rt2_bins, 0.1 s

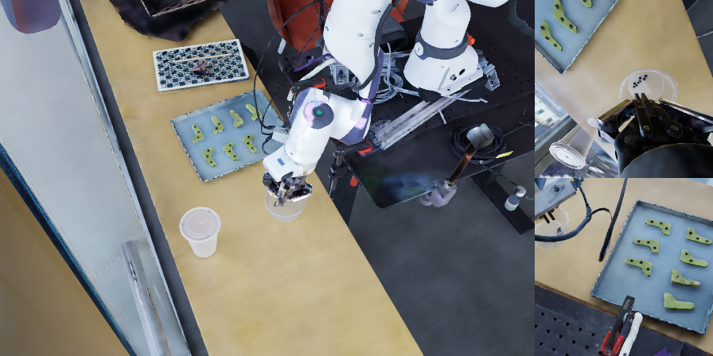R 525 170 51, 20 -5 -98, -81 55 -19, 9. Camera 849 869 1241, -22 -54 -82, -93 38 0

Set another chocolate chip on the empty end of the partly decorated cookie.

0 130 127 125 128 128 128 228
